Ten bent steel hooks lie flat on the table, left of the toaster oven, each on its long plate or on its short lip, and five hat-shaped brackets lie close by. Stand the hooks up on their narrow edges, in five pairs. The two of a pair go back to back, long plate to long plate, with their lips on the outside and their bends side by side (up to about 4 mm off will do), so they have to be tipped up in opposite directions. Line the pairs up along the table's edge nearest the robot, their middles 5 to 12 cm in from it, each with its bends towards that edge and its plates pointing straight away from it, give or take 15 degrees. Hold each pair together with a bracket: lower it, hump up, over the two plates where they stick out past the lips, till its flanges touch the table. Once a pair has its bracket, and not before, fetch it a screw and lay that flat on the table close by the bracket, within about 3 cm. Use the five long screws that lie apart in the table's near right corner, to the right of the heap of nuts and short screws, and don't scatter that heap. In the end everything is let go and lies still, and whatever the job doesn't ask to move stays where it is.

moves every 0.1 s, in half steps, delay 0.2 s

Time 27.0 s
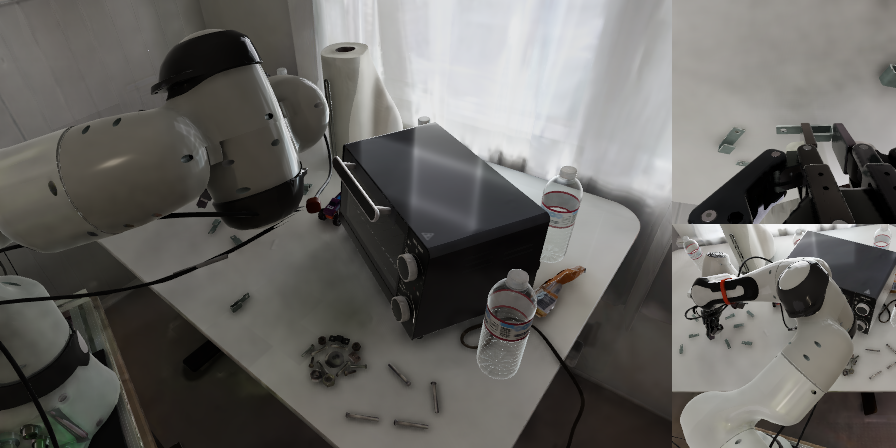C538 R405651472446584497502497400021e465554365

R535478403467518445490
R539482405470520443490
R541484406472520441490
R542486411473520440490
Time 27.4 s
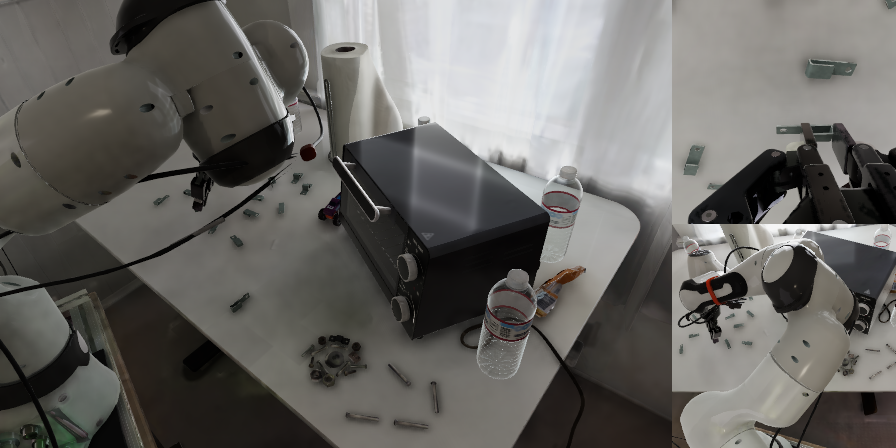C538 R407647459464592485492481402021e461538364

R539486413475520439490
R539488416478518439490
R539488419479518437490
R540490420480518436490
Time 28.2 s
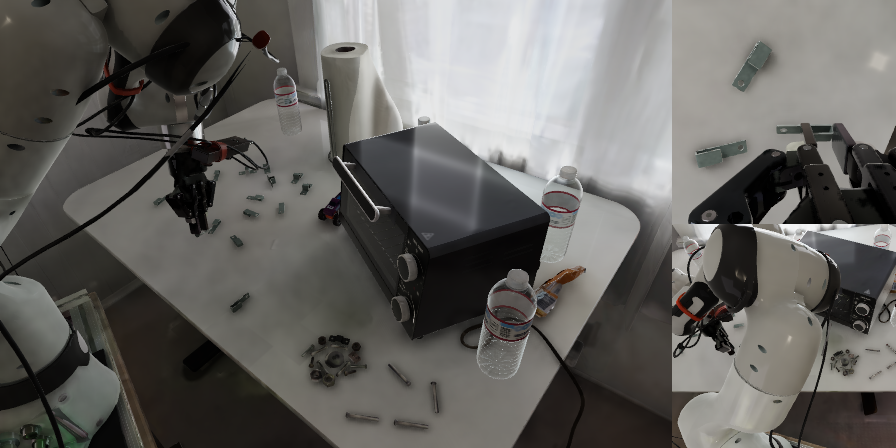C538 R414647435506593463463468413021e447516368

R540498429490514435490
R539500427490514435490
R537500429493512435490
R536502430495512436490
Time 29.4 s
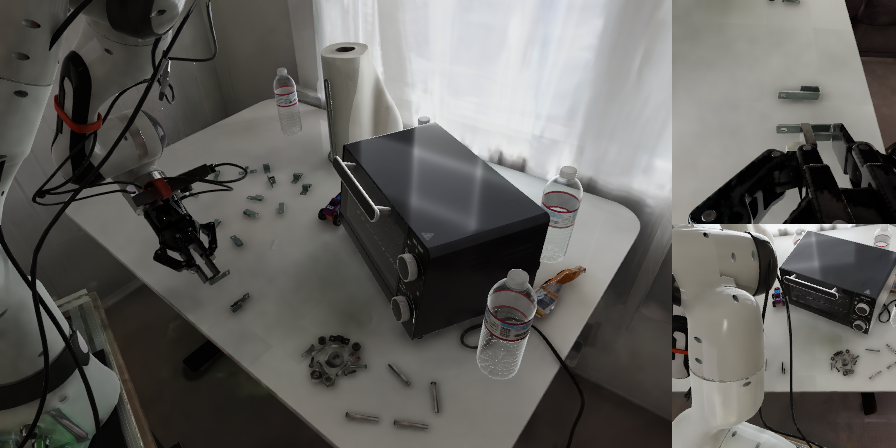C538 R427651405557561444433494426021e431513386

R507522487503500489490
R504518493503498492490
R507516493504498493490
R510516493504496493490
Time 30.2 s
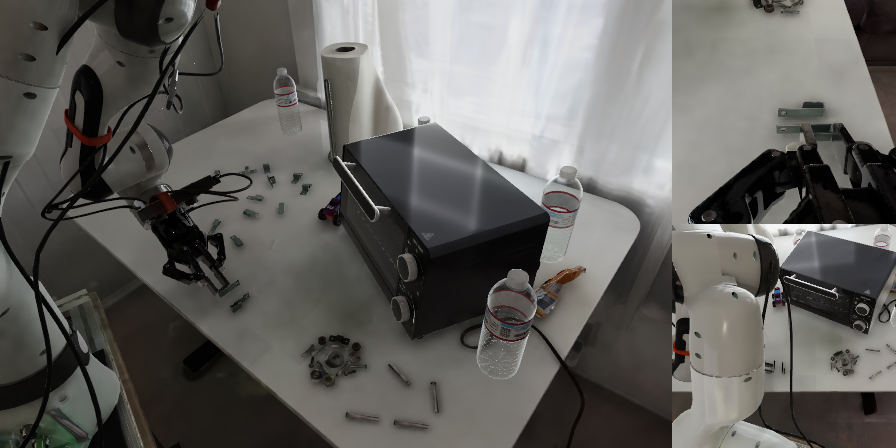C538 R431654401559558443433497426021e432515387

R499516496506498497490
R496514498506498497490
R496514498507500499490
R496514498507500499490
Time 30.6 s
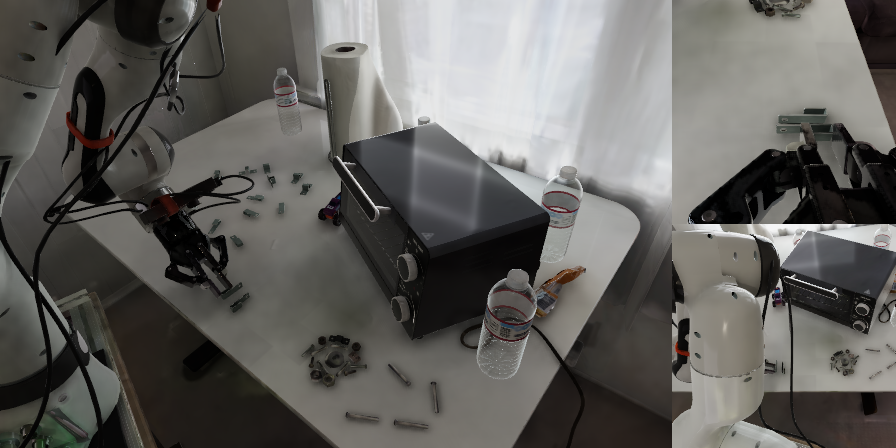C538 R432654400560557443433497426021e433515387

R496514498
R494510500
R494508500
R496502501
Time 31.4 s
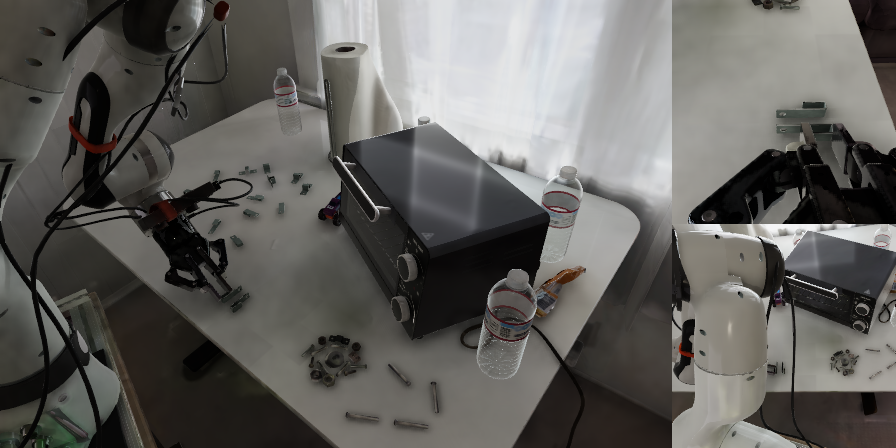C538 R432657399560558445433500426021e434517387

hold
R507500496
R512502492
R516504488499498499490
R516506488
R517506486
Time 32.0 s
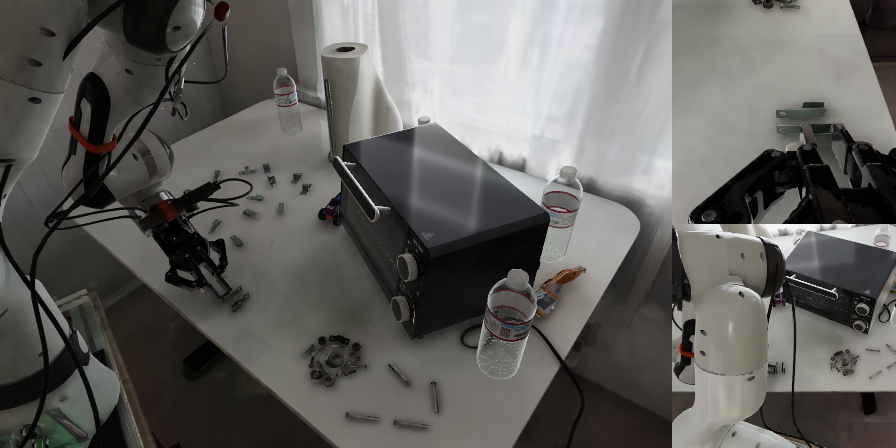C538 R432657399560558445433500426021e435517386

R517508486
R514506489
R513506490
R510504493
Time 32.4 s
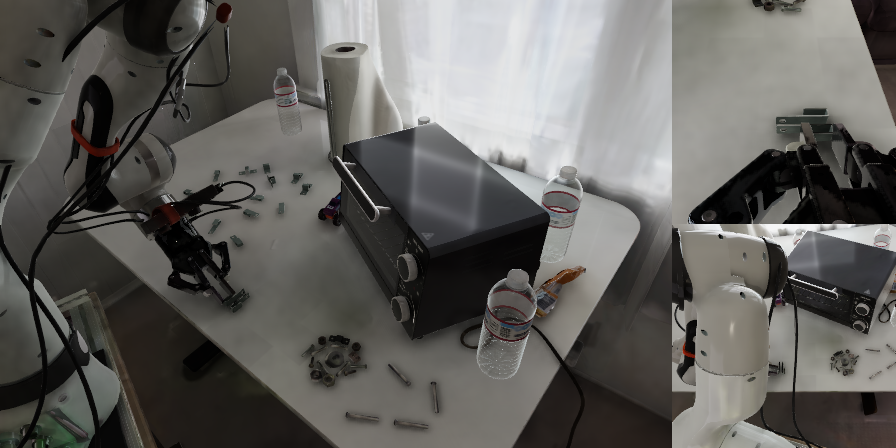C538 R433657397561558446433500425021e435517386

R509504495
R507504496
R507504496
R506504497
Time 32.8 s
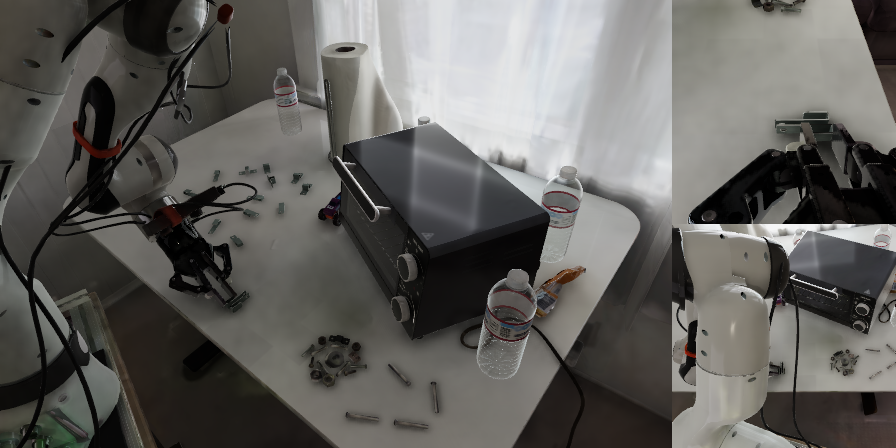C538 R434658397561558446433499425021e436517386

R506504497
R504502499
hold
hold
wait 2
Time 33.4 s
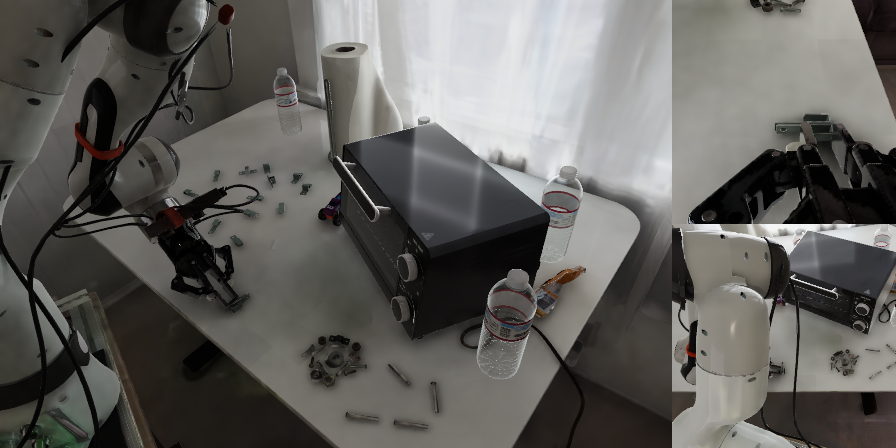C538 R435658396560558445433499426021e436517385

hold
hold
hold
hold
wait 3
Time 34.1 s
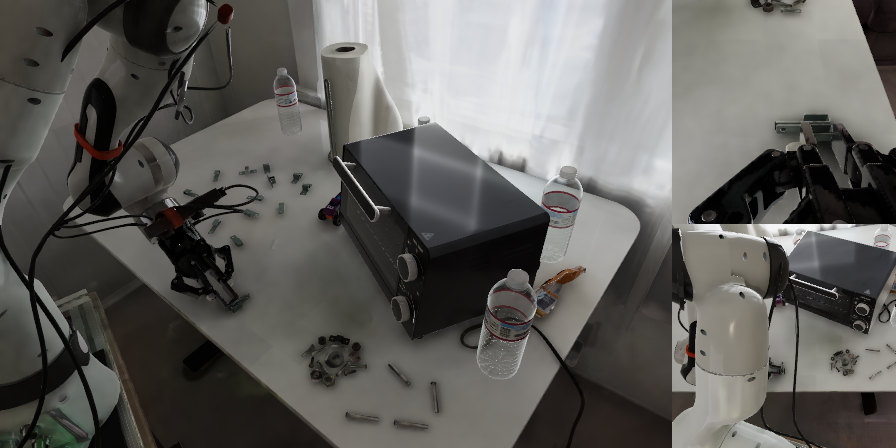C538 R435658396561558445433500425021e436517386

hold
R503498500
R504498499501502499490
R504498499
R504498499
hold
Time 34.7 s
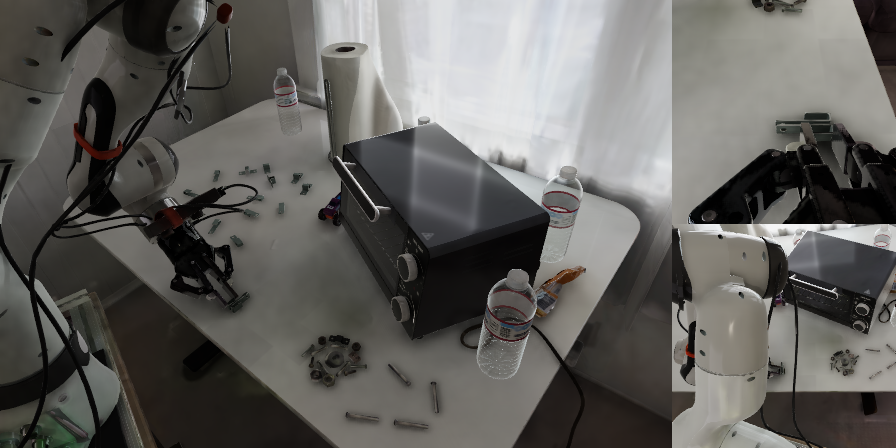C538 R435658396561558446433500425021e435517386

hold
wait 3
R499502499499502501526
R499502499499502501526
R499502499499502501526
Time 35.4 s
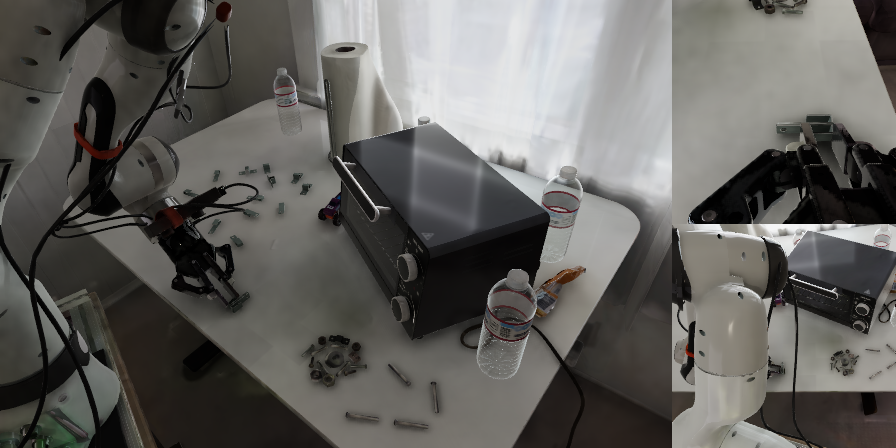C538 R435658396561557446433501426021e435517386

R499500499499502501518
R499500499499500501509
hold
hold
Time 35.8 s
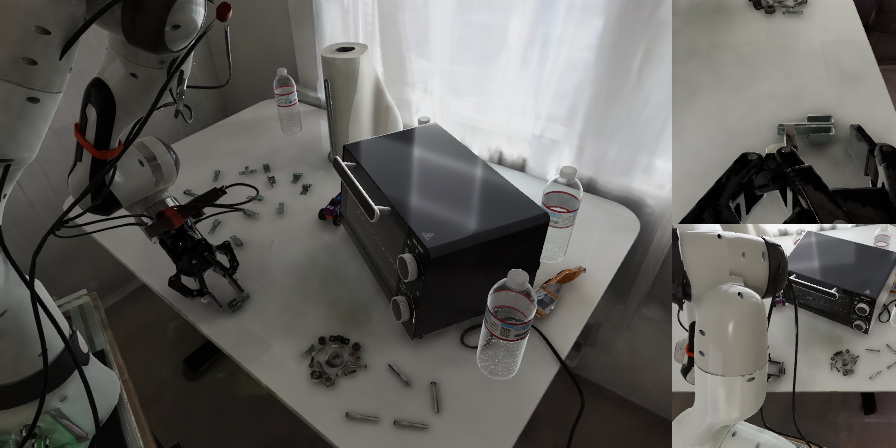C538 R435658397561557446433501426046e435517386

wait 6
R496498501
R494496503
R490486507
R487478512
R484464524503502500500
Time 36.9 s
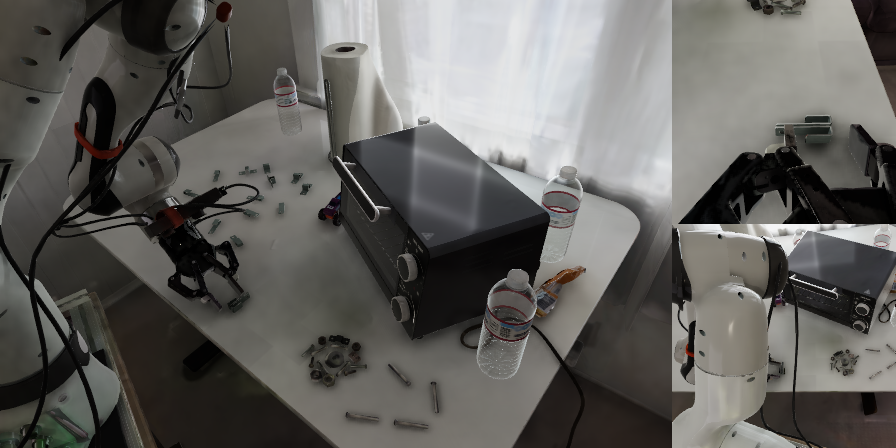C538 R435658396560557445433500426046e435516386

R485452534506502497500
R493446556516510493500
R500446575526516492500
R508454589533524491500
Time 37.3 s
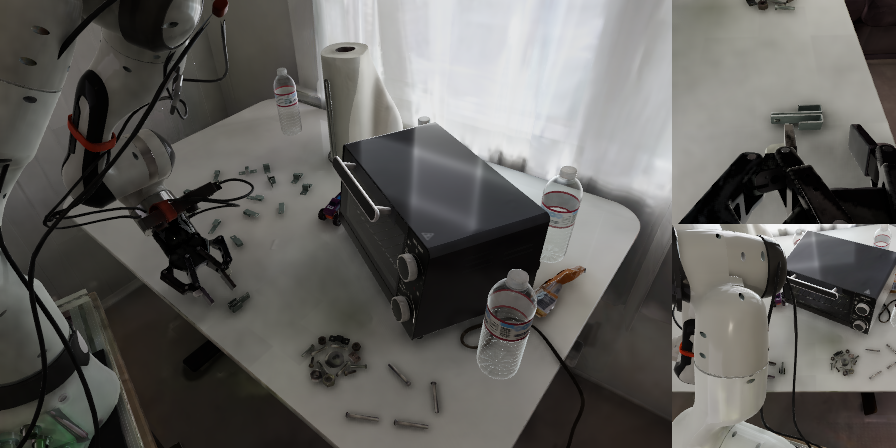C538 R431654400558560445431501428046e434514385

R509466596541532491500
R509476596543536490500
R509482596544540491500
R506484596543542493500
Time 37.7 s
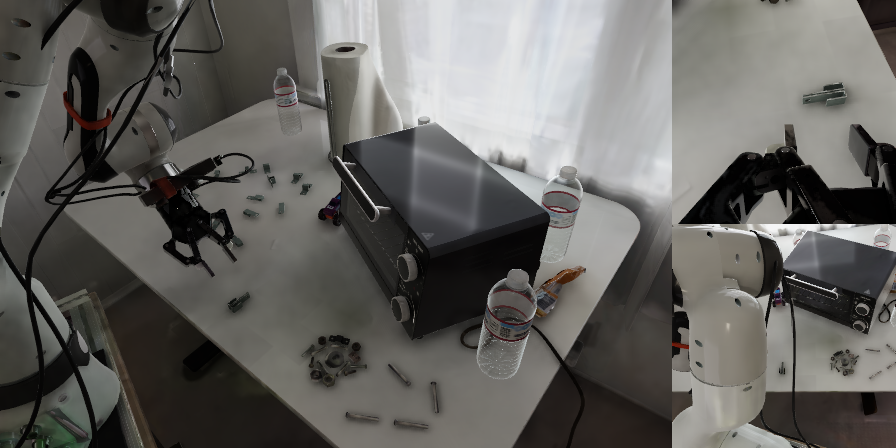C538 R431650412554566448424512436046e432510382

R505486598543544493500
R505486598540544493500
R505488598538546494500
R502490598537546495500
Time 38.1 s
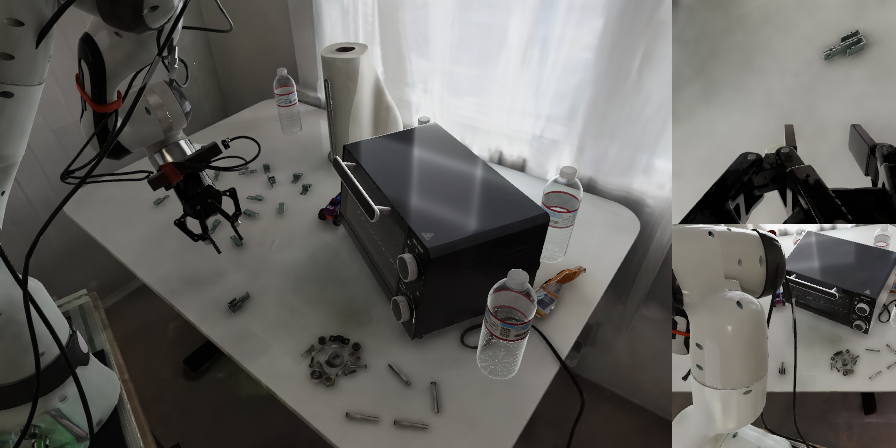C538 R433648426545576453413525456046e432509381

R500494599535548497500
R499500598534550498500
R499506598533552499500
R497510599531552501500
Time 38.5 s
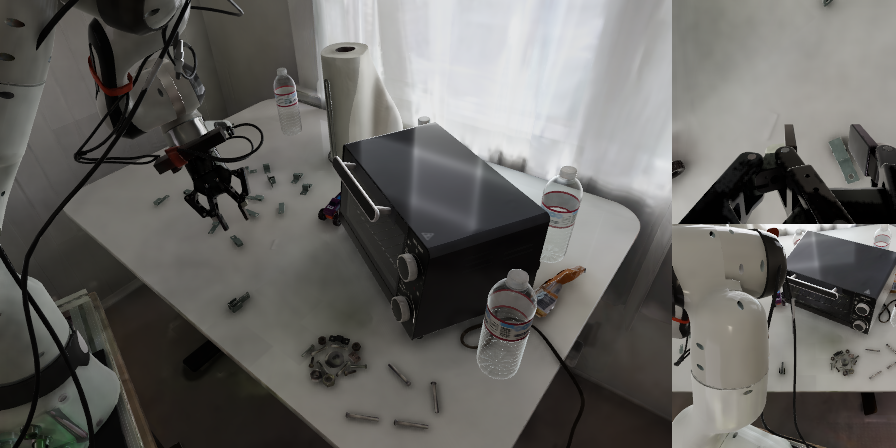C538 R435644443536584460407533484046e433510381

R497512599528554504500
R497514599525554503500
R497516599524554505500
R497518602523556503500
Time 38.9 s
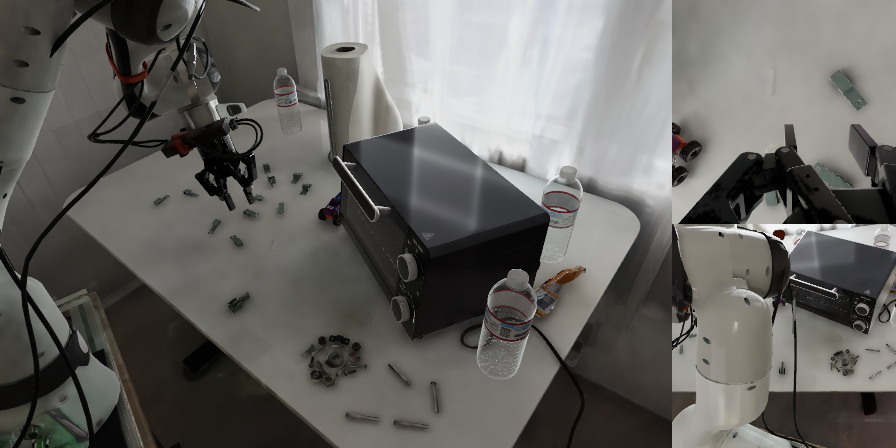C538 R435643455527590465406532509046e435513382

R495520602521556505500
R493522603518556505500
R493524603517556506500
R495524605515556507500
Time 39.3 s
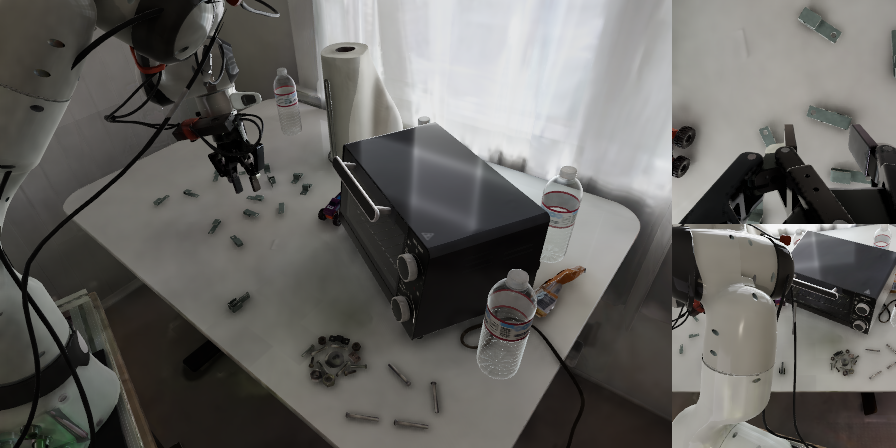C538 R437643469515595472410525536046e438518385

R495526605514558509500
R495528605511558509500
R496530603510558510500
R495532605507558513500
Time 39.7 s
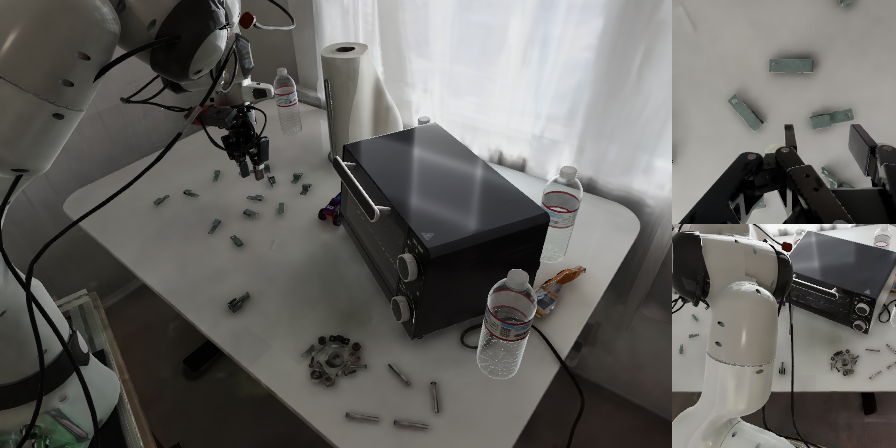C538 R438644485503598480424515564046e440526390

R495534605507558513500
R495536605504558513500
R493536597501554513500
R491536575498542510500
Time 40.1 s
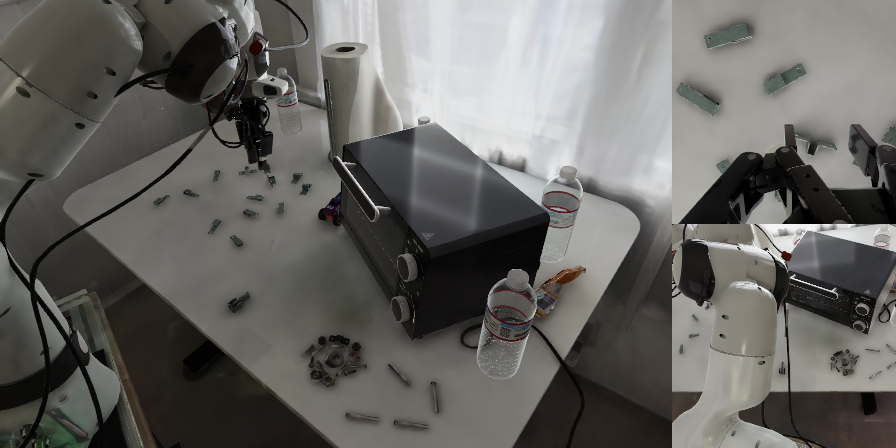C538 R438644497493599486441506580046e440533395

R490536562496536510500
R490536548494532508500
R492534541493530507500
R492532532491526505500
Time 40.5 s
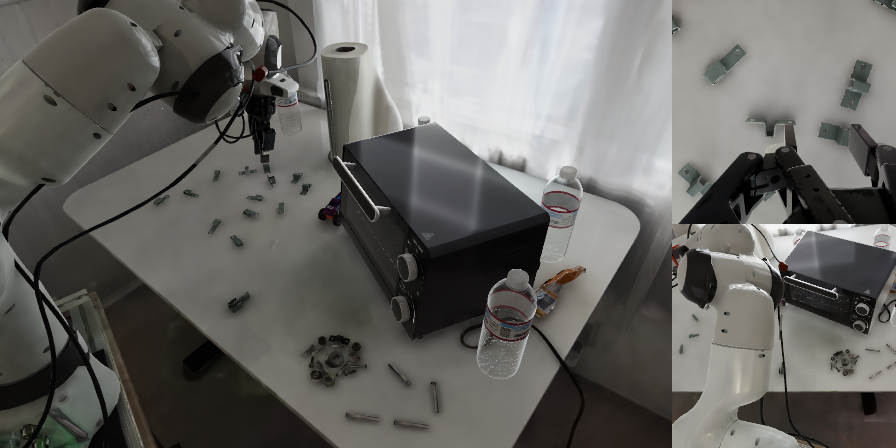C538 R439646509484598493457499590046e439542400

R489530524490522504500
R488528514489516503500
R488528508487514501500
R489530505487512501500
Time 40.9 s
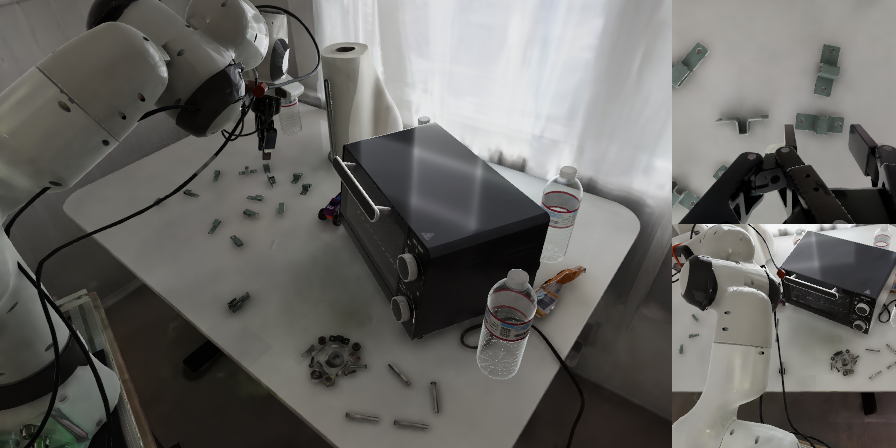C538 R439648516479598497467496594046e438548403

R489532505487514501500
R489534503487512501500
R487532498487510501500
R487532493487508501500
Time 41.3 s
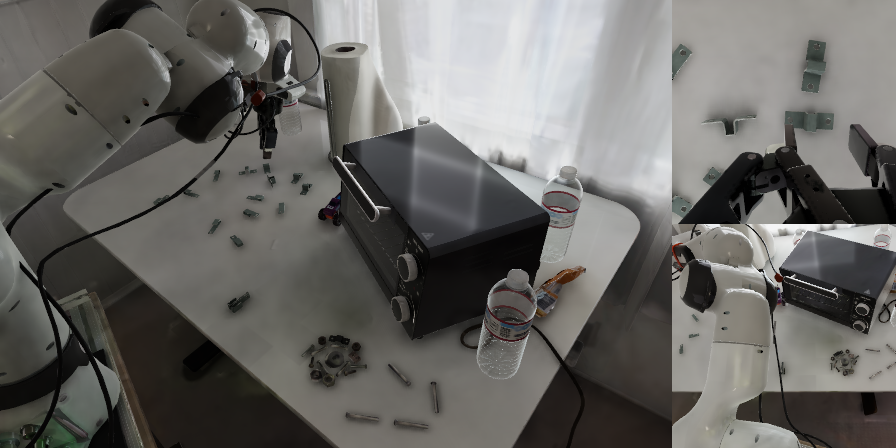C538 R440649519477597498472496596046e436551405

R488528490489506500500
R488526487487506498500
R486522486487504498500
R485522487487504498500
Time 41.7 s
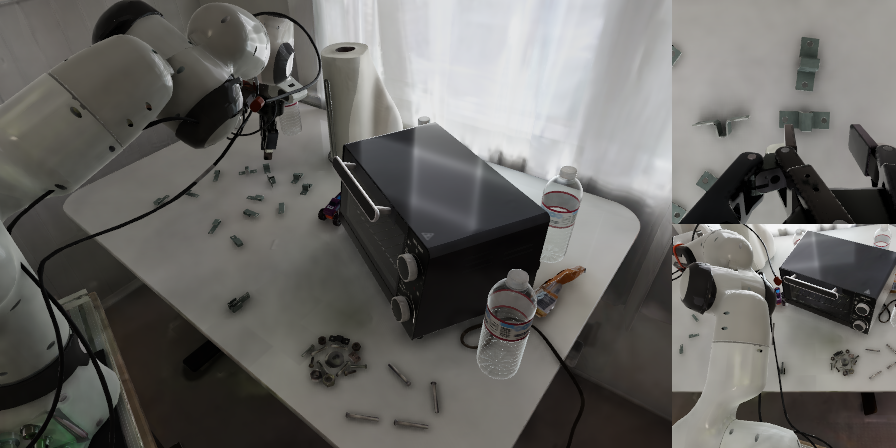C538 R440650519476597498474495596046e435553406

R486522486487504498500
R486522486487504498500
R488520490490504498500
R492514494493502498500
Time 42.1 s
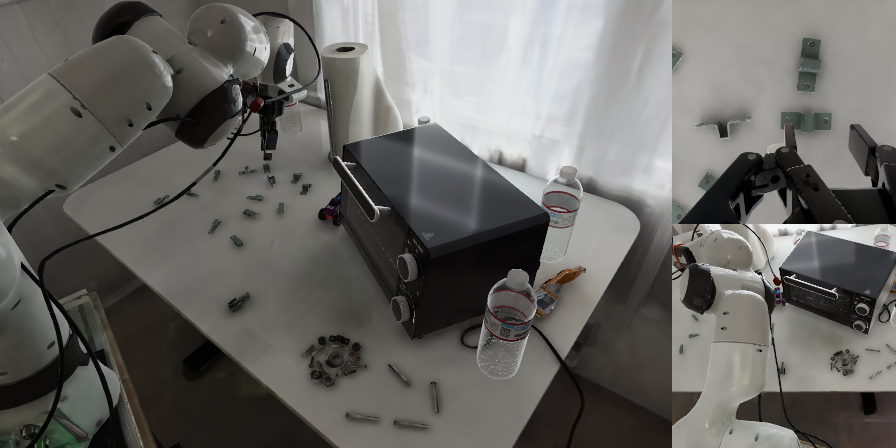C538 R439650519476597497474497597046e435554407

R497506497
hold
R504498499
R503498497
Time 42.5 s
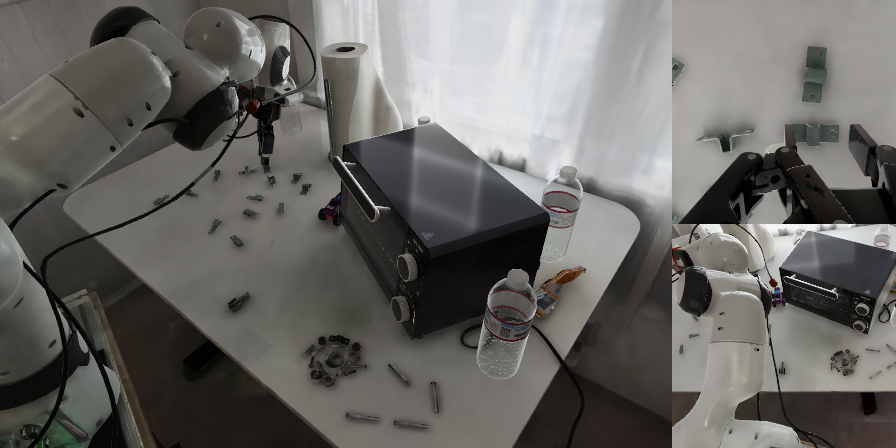C538 R438653518477597493475501597046e433555408

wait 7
R499508496
R500514497501502501500
R500520497
R501518501
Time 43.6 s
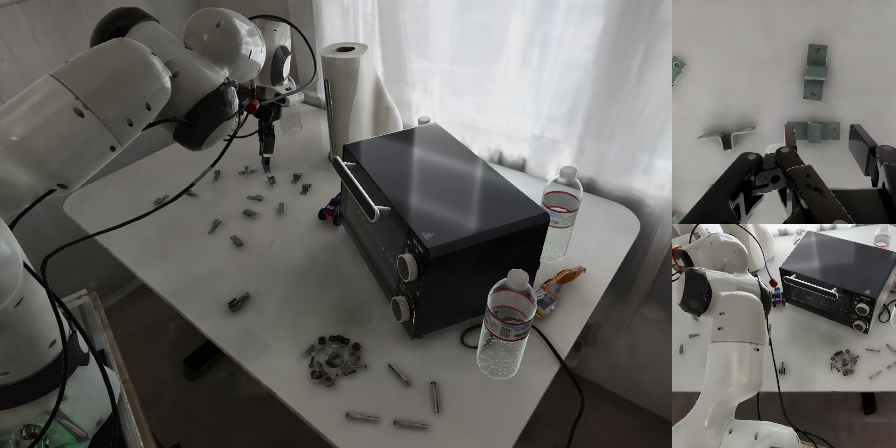C538 R438653518477597493475501597046e433555408

R501520504
R501520507
R503522509504504499500
R503518509
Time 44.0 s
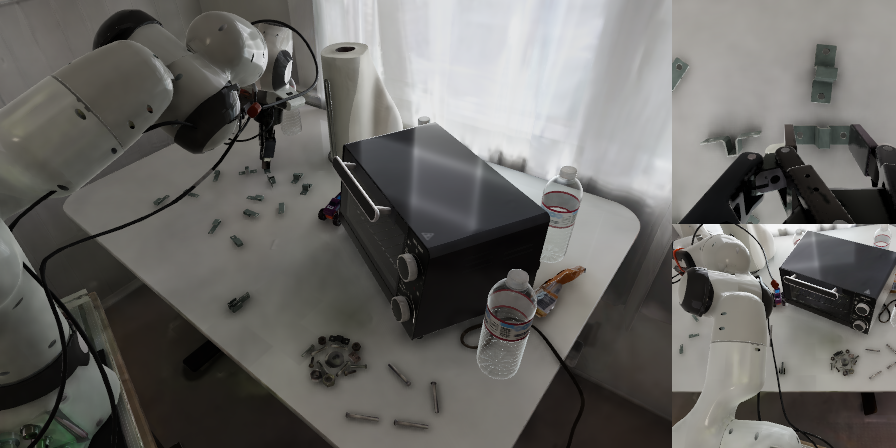C538 R438655516476597492476502597046e434556408

R503512511
R503508511
R503504511
R503502511
